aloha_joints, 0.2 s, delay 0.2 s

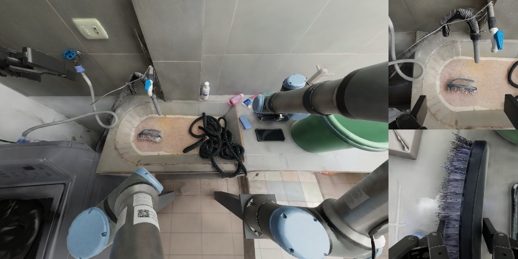R joints -93 -123 -114 -31 75 83, 537 -525 52, 1 -26 -96, -100 -4 0, 45. L joints -44 -54 -112 -85 70 41, 375 357 517, 46 -2 -89, 1 -100 3, 87. Camera 120 -1 750, 41 0 -91, 0 -100 0
[-0.769, -0.948, -1.949, -1.475, 1.223, 0.711, 1.00, -1.630, -2.147, -1.992, -0.545, 1.306, 1.447, 0.51]

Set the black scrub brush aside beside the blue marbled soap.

[-0.769, -0.948, -1.949, -1.475, 1.223, 0.711, 1.00, -1.633, -2.183, -1.989, -0.508, 1.306, 1.436, 0.97]
